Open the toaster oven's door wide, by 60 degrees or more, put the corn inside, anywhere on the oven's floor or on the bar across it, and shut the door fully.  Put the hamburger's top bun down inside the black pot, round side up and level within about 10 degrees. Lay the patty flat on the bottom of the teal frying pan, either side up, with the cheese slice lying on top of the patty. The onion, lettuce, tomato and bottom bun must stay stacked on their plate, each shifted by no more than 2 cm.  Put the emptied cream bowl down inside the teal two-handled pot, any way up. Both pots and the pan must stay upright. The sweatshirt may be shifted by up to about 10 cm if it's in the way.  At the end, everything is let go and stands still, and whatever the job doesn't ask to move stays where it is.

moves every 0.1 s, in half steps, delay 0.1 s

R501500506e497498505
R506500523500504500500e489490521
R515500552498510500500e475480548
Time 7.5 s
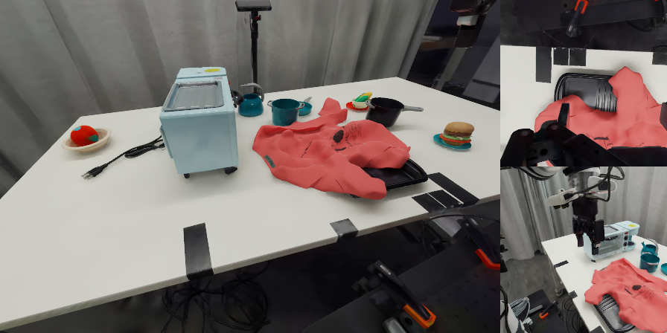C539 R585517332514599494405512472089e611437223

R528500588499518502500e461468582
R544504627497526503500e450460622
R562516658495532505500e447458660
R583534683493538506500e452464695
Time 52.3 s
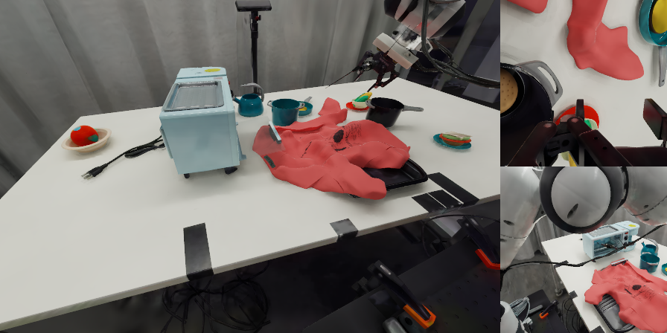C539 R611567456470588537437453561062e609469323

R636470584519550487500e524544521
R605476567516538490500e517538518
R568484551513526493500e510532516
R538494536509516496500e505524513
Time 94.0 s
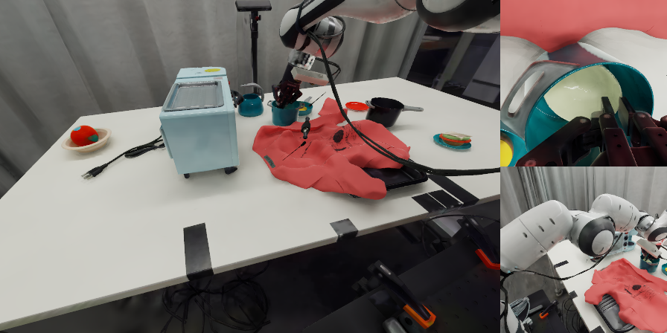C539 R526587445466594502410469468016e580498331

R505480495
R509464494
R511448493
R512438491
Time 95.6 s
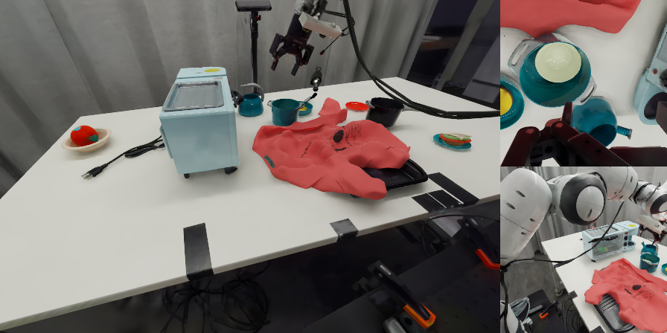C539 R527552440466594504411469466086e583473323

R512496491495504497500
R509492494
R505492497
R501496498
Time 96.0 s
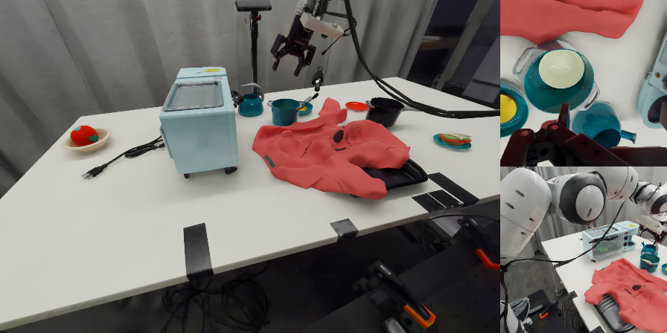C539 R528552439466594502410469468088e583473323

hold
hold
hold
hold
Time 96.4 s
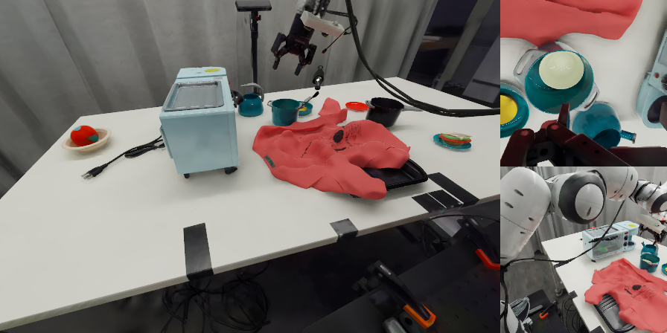C539 R529551439467594502410469469088e583473323

hold
hold
hold
hold
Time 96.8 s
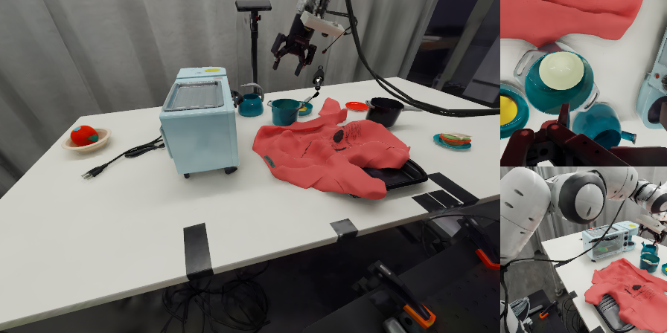C539 R529551439467594502410469469088e583473323

hold
hold
hold
hold
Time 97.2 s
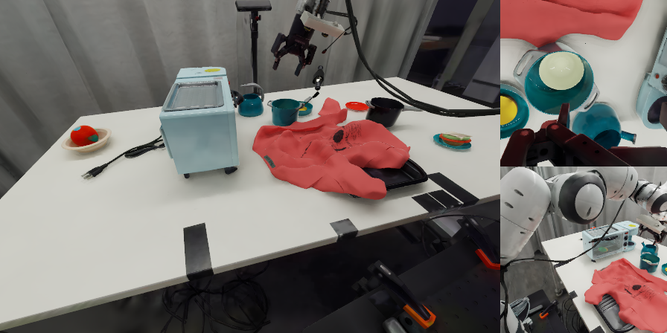C539 R528551439467594502410469469088e583473323

hold
hold
hold
hold
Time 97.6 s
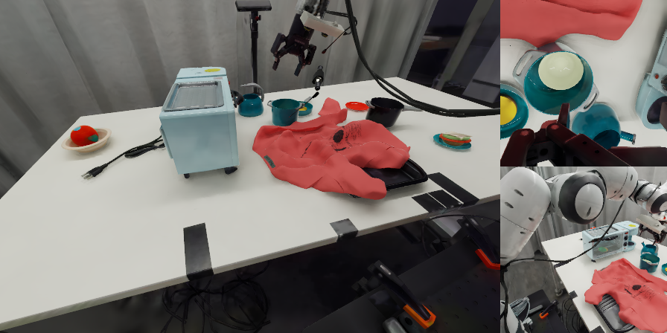C539 R528551438467594502410469469088e583473323

done
